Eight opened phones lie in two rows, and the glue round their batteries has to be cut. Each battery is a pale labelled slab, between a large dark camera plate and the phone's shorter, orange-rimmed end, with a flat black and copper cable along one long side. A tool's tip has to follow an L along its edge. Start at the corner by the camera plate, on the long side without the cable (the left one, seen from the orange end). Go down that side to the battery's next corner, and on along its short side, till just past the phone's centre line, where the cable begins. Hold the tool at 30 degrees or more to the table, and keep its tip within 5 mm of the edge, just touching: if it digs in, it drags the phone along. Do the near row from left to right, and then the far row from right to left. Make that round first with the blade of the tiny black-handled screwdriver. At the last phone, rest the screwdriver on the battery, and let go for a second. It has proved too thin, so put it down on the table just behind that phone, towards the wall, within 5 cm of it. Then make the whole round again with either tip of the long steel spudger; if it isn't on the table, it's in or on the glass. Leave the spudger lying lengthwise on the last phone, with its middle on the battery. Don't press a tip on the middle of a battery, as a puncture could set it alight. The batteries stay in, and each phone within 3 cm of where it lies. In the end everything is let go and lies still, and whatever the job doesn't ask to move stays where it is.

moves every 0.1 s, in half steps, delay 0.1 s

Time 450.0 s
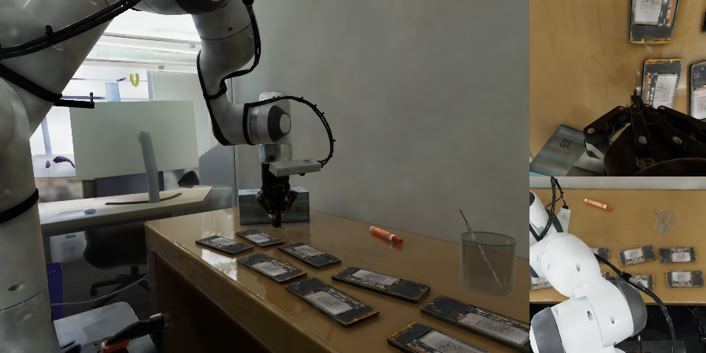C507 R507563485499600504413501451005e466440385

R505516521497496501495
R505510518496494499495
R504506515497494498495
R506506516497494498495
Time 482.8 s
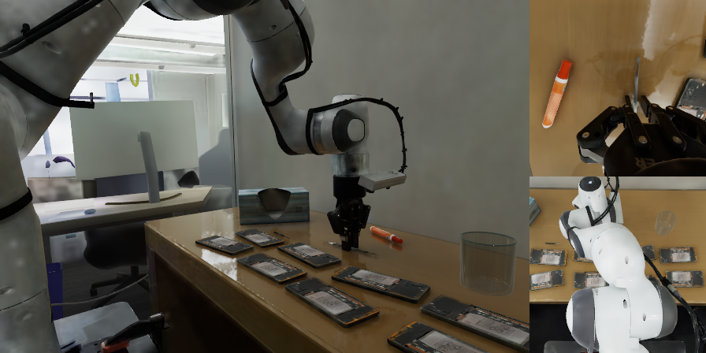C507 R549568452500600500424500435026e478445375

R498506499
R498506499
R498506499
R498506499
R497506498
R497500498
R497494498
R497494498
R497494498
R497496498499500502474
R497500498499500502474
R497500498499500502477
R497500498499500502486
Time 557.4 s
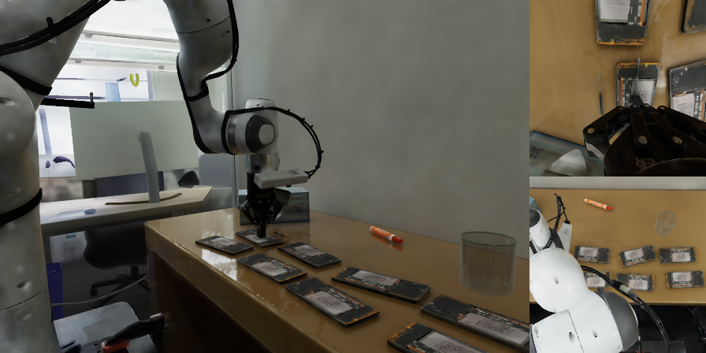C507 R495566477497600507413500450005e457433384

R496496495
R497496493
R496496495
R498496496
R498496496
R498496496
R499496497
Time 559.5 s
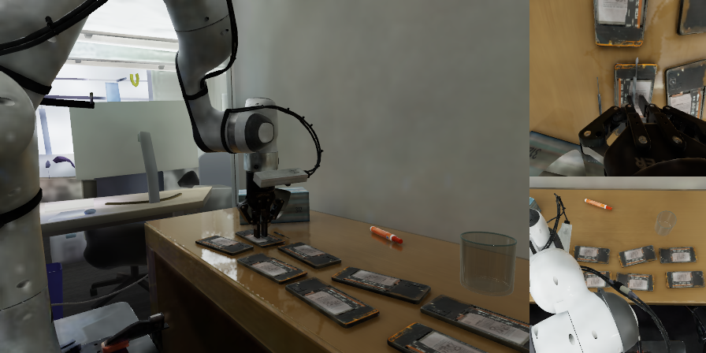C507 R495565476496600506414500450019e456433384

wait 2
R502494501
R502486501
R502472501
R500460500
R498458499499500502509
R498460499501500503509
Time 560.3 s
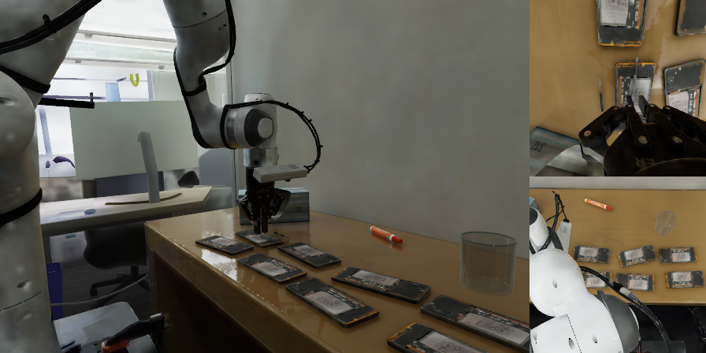C507 R495560476498600506414501449024e455431382

R494446494501500503516
R491430489501502506508
R480404477501502506516
R472382467501500506508
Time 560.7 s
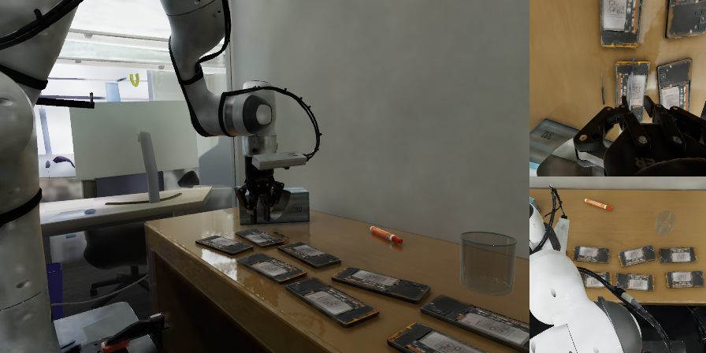C507 R494550475497600505413500450042e450426377

R465382459502498504512
R463392455
R468424462
R475450469
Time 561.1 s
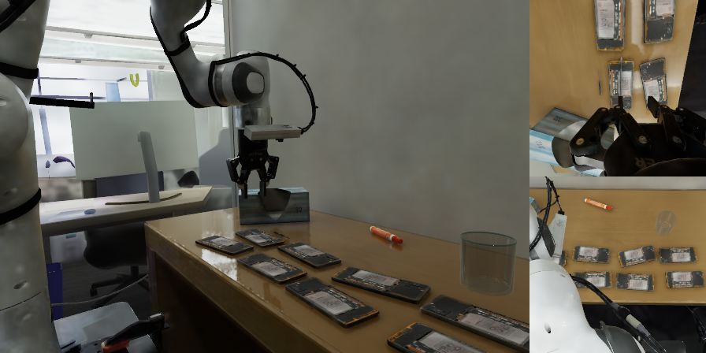C507 R490535471498600505413501451050e443421371

R485478480
R492492490502496504500
R497500498501496506500
R498500503503496507500
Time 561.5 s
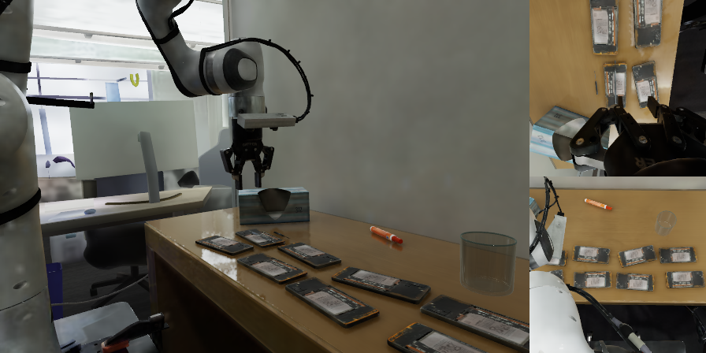C507 R489532468498600505413501451050e439418368

R499500504504496505500
R498500506504496505500
R499500504
R499500504
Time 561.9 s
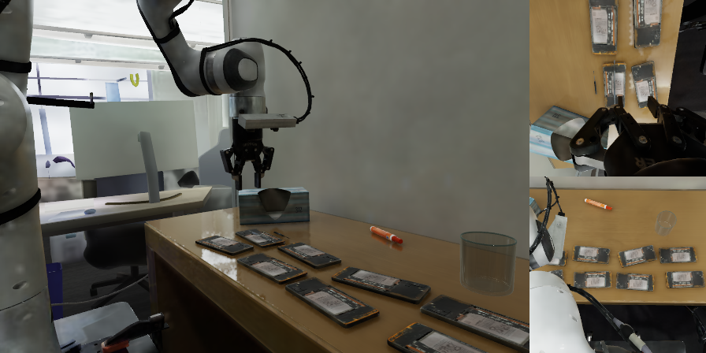C507 R489532468497600506414500450050e439418367

R499500504
R499500504
R499500504
R502500504
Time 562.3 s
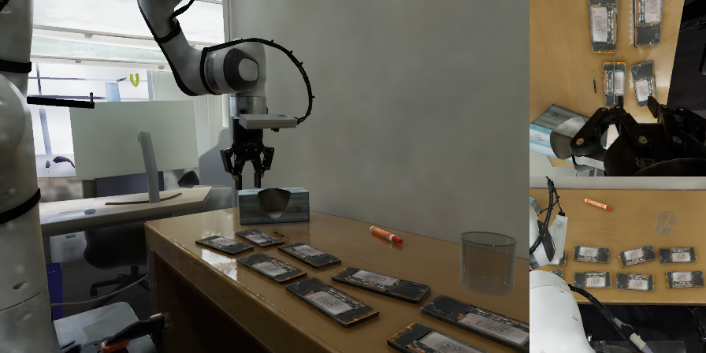C507 R488532468496600506414500449050e439418367

R502500504
R502500504
R502500504
R502500504
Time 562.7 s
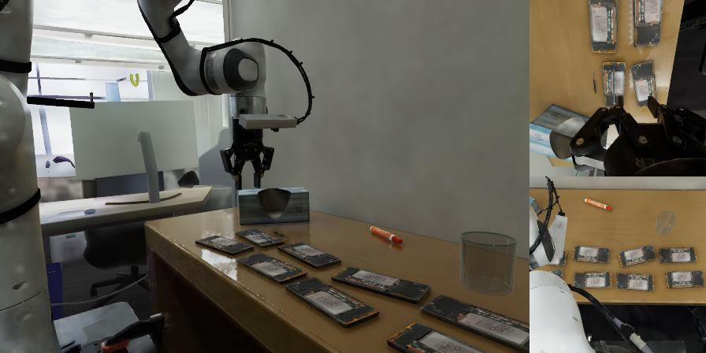C507 R488532468496600506414500449050e439418367

R502500504
R502500504
R502500504
R502500504
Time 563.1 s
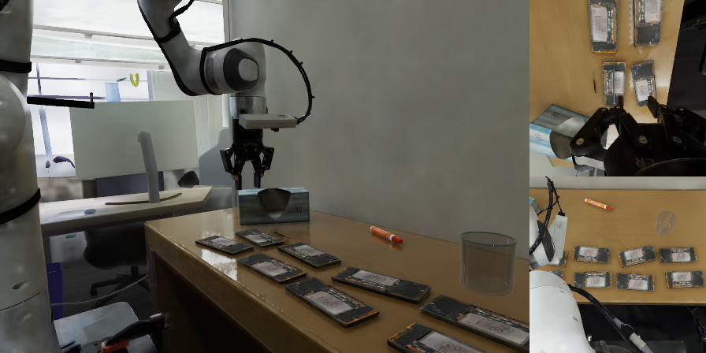C507 R488532468496600506414500449050e439418367

hold
hold
hold
hold
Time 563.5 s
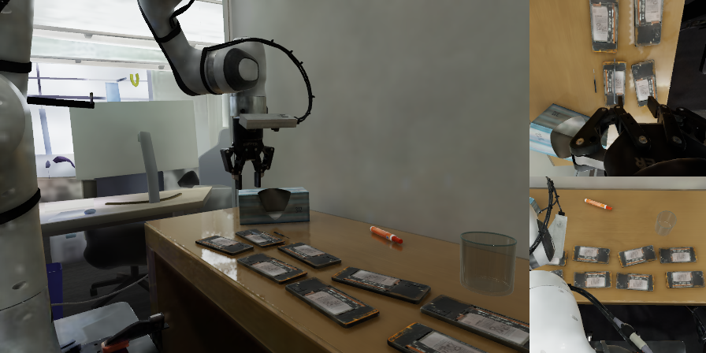C507 R488532468496600506414500449050e439418367

done
